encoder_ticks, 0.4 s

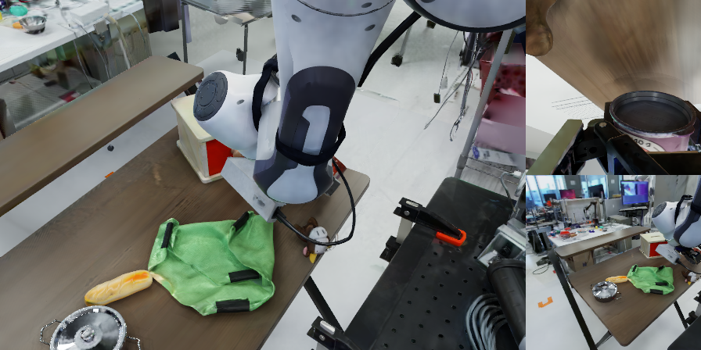R joints 28 55 -32 -111 -23 144 132, 536 -162 37, -17 -64 -75, 96 -28 2, 64. Camera 208 438 610, 47 -60 -64, -79 -61 0
2370,2677,1680,788,1787,3689,3549,64

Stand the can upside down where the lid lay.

2367,2691,1680,787,1791,3682,3551,23
